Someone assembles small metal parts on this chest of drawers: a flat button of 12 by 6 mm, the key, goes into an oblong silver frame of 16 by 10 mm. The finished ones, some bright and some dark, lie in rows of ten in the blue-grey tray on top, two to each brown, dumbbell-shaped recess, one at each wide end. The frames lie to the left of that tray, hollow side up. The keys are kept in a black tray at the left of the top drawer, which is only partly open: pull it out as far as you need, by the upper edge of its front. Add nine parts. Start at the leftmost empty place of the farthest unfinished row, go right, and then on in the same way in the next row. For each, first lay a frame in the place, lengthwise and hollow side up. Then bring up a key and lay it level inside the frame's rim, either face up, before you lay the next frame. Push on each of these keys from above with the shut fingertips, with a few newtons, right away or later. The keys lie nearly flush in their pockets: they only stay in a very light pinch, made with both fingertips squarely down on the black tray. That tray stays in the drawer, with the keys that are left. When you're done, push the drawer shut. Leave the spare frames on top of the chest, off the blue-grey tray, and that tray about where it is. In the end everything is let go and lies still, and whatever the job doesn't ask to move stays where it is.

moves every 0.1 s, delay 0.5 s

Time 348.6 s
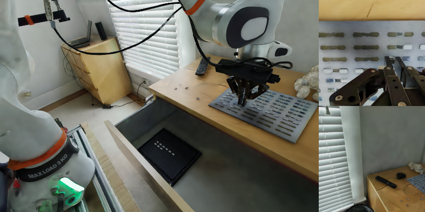C537 R561597364500600500436500577012e471464329

R501505501
R501503501
R502502501
R502501501
R502500501
R502500501
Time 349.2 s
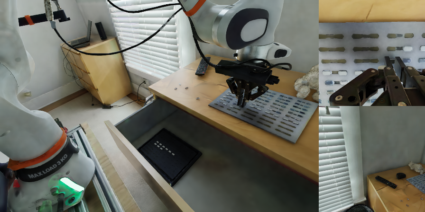C537 R560599364499600499436500577012e471464329

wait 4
R501501501501500499507
R500501500501500500507
R499500500501500500505
hold
R499497500
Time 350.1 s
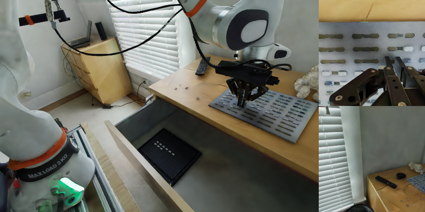C537 R560599364499600499436500577012e472464329

R499495500
R499495499500500500482
R498495499500500500482
R498495499500500500485
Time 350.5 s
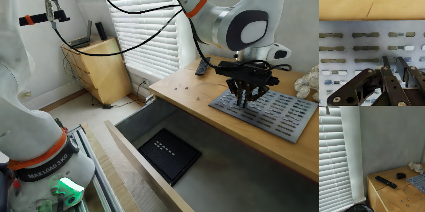C537 R561599364500600500436500577018e472465329

R498495499500500500495
R498495499
R498495499
R498495499
R498495499
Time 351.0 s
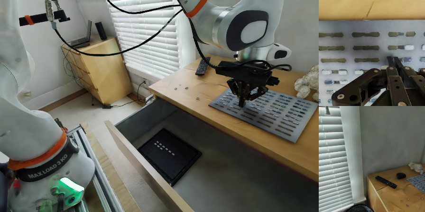C537 R561599364500600500436500577000e472465329

R498496499
R497498499
R496499499
R495503498
R495506498
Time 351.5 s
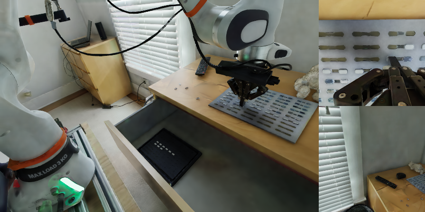C537 R561598364500600500436500577000e471464329

R496509498
R498510499
R500509499
R501507500
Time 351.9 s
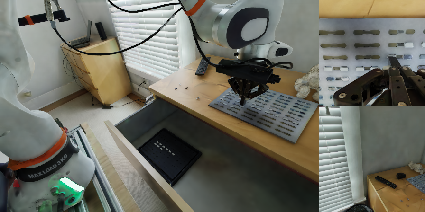C537 R561598364501600500436501577000e471464329

R503506500
R503506501
R504506501
R504506501
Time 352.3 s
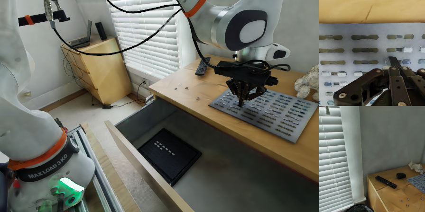C537 R560599364499600499436500577000e471464329

R504506501
R503505501
R503504500
R502504500
R502504500
R501504500
R501505500
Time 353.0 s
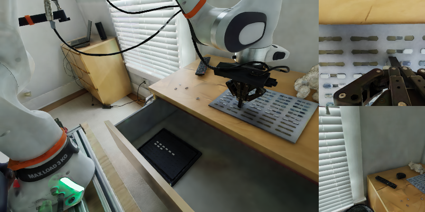C537 R560600364500600500436500577000e471464329

R501504500
R501504500
R501504500
R501504500
R501504500
R501504500
R501504500
R501504500
R501498500
R501492500
R500480501
R498469502
R492467505500493501500
R484467509500486501500
R473475513500479502527
R465483514499474503527
R461488513498472503524
R460490512498471502514
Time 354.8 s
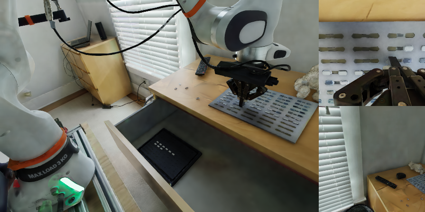C537 R561597364501600500435501576000e470463329

R461490511499471501505
R463489511500471500500
R464489511500470500500
R465489511500470500500
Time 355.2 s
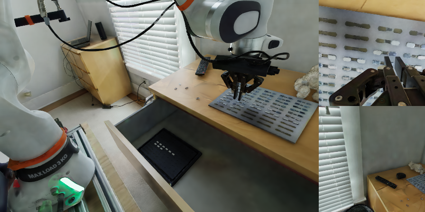C537 R556594370501600501421500561022e467460329

R466490511500470499500
R467490512500471499500
R467490511499471499500
R467490511499471499500
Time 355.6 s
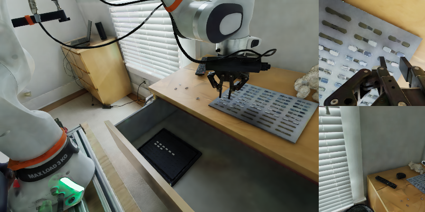C537 R546595376499600500407499537027e465458330

R468491510500470499500
R471492509500472499500
R478492504500478499500
R484495501499480499500
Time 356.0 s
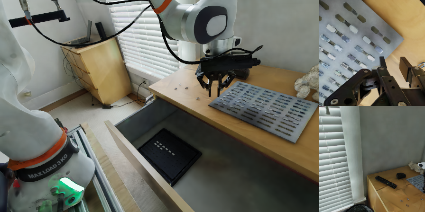C537 R537595381499600500400499509027e462456330

R488497498499482499500
R490498498500483499500
R492498498500486499500
R495500498500487499500
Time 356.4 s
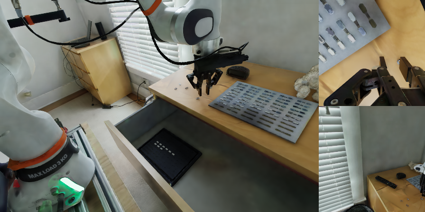C537 R529596387498600501401499483027e460455331

R497501498500488499500
R498503498500488499500
R498505499500489499500
R499503499500491500500
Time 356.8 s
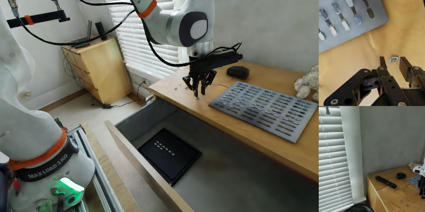C537 R526598387499600500405499469027e460455331

R499500499500494500500
R500497499501496500500
R501495499501497500500
R501495499
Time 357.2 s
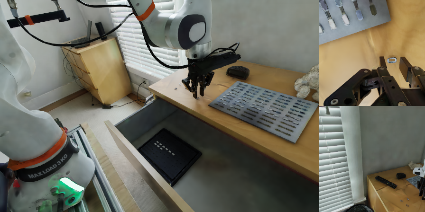C537 R526599387500600499409499460027e460455331

R500495499
R500495500
R499496500
R499496500
